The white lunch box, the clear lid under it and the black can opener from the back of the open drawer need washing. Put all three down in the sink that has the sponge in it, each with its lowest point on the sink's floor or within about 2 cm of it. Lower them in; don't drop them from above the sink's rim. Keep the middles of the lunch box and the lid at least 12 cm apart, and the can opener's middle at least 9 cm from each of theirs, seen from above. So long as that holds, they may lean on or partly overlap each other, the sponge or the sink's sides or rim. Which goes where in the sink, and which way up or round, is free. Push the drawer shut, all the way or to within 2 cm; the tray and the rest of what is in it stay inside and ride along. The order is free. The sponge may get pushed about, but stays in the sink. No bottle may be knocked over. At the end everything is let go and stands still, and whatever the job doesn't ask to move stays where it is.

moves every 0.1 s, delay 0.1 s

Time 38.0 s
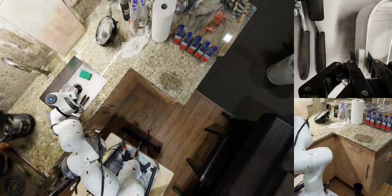C584 R323756280473596511413470539019e417650193

R499513508
R499508508
R500504508501498501524
R500503507501498501524
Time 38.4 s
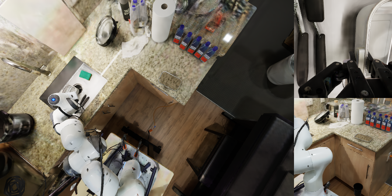C584 R323760280472595512413470539019e417653193

R501503507501498500524
R502505505500499500516
R503506503500499500506
R502507501
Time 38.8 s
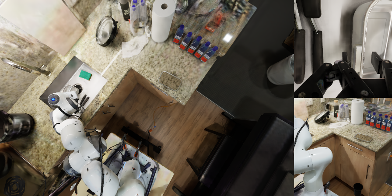C584 R322759281472595513413469538043e417654193

R501505500
hold
hold
hold
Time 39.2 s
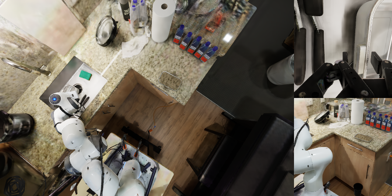C584 R323761282472595513413469537042e417655194

R500498499
R500499499
R500499498
hold
hold
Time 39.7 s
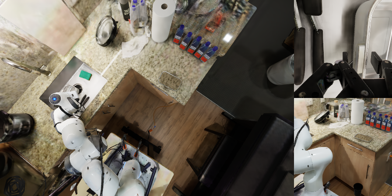C584 R323761282472595513413469538042e417655194

hold
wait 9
R505486497
R509473495
R510449495
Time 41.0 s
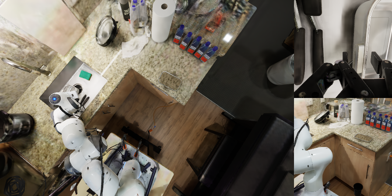C584 R323760282471595513413469538042e417654194

R511430495
R512415494
R514409491498501498500
R532415492497505498486
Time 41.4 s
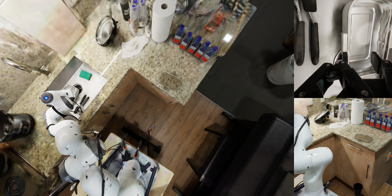C584 R323741283470594514413467537042e420642192

R549425493496509498486
R573449496496515498488
R589469497496519497500
R599486497496522497500
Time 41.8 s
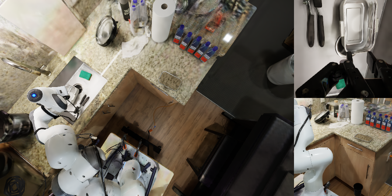C584 R334718284471595514416468544028e427625187

R600495497496523498500
R598497498498524499500
R596497498498524499500
R593495499499524499500
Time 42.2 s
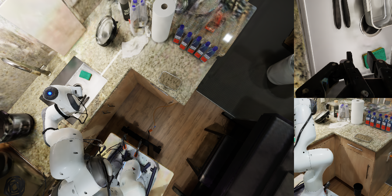C584 R364716286477596515426473562028e438612182

R591493500499524499500
R590493501500524500500
R588493502500524500500
R588493503500524500500
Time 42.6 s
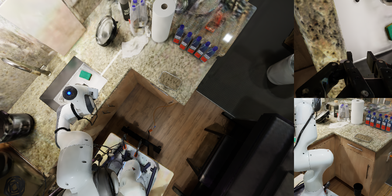C584 R393716287483597516441476577028e446605177

R587493504500524500500
R586493506500524500500
R585493507500524500500
R584493508500523500500
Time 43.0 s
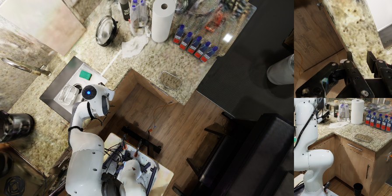C584 R421715289488598517460479589028e453600173

R583494508500523500500
R583494509500523499500
R583494509499523499500
R583494509498523499500
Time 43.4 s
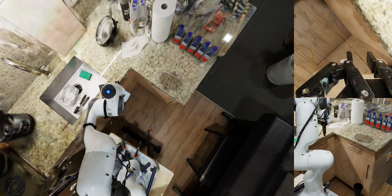C584 R449714291492598519480480596028e459599172

R584494509498523500500
R584493511498523500500
R584493514498523500500
R584495517497523499500
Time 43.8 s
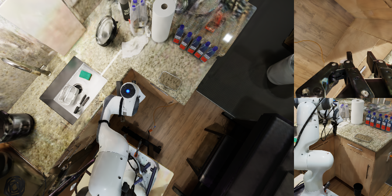C584 R477713291497598519502482598028e464599173

R585498520497523499500
R585500522497523499500
R587502524497523499500
R587506525497522499500
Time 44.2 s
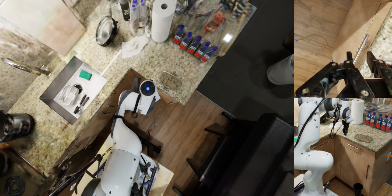C584 R503711291501599516523484596028e470601176

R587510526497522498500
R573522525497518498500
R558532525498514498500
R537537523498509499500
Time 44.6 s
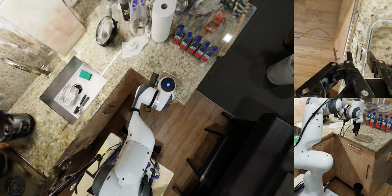C584 R528713293505599514541486590028e476608183

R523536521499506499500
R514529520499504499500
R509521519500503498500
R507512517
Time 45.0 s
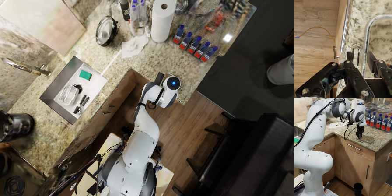C584 R535723295505599511546488588028e480615189

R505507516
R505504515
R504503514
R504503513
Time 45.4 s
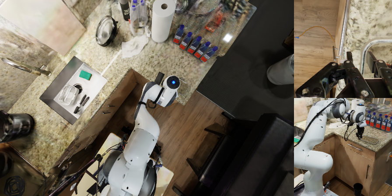C584 R536725296505599511546488588028e480617190

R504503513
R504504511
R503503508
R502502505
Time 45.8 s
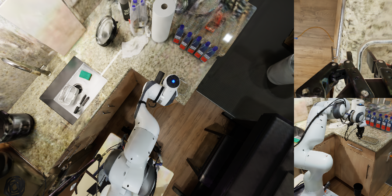C584 R536725298506599511547487587028e480618191

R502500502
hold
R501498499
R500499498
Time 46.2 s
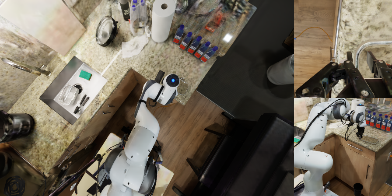C584 R537726300507599512548486587028e480620192

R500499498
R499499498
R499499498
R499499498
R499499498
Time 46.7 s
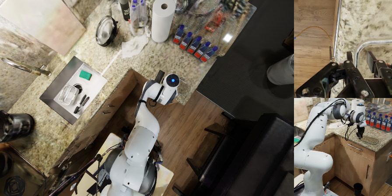C584 R537725300507599512547486587028e481620192

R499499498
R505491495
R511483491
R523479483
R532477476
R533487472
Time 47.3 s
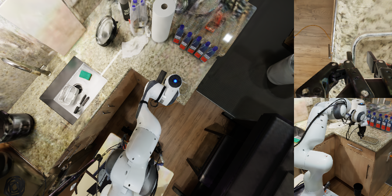C584 R542722299508599513548485586028e482619191

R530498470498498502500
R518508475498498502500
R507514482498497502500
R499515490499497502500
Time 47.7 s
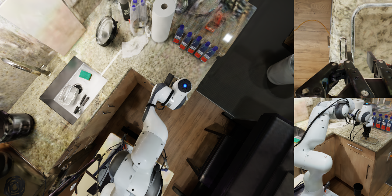C584 R552721292509599512550485585028e485617189

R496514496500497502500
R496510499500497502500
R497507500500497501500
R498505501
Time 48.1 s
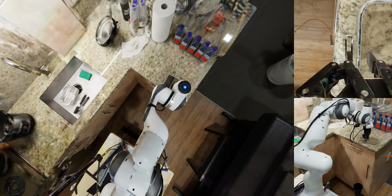C584 R552724290508599511549487586028e486617189

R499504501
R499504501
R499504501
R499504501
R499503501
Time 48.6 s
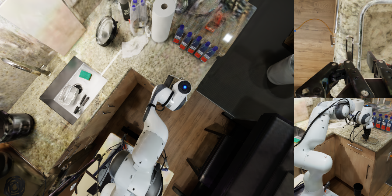C584 R552725290507599511548487587028e486618189

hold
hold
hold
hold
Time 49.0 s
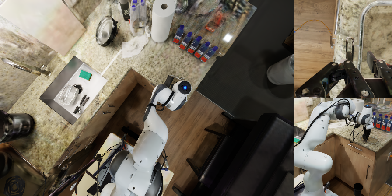C584 R552725290507599512547487587028e486618189

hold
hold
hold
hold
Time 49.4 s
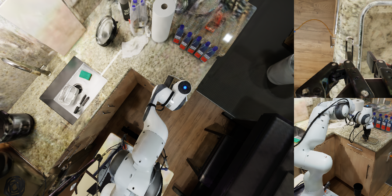C584 R552725290507599512547487587028e486618189

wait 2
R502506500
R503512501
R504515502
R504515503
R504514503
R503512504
